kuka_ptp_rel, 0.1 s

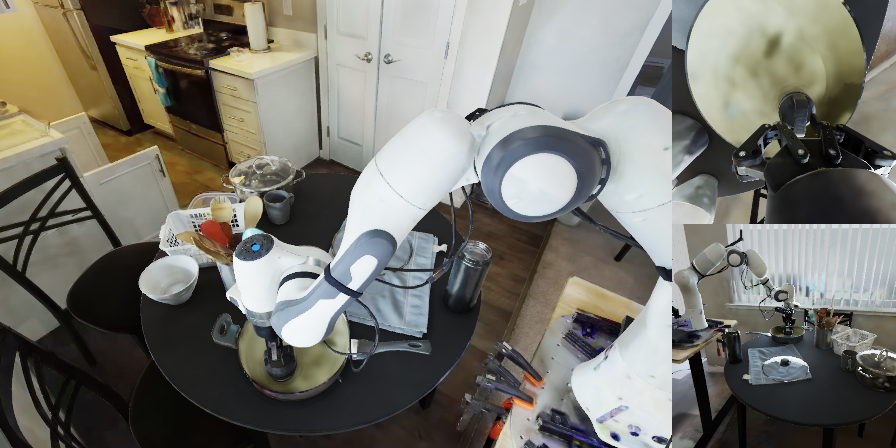R joints 16 53 13 -93 -17 144 -13, 592 321 76, 0 0 -100, -78 62 0, 49. Camera 204 552 830, 50 -58 -65, -76 -65 -1

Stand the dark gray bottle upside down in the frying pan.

PTP_REL {A1 -0.04, A2 -0.19, A3 0.05, A4 -0.09, A5 0.02, A6 -0.08, A7 -0.01}
GRIP(48.6)
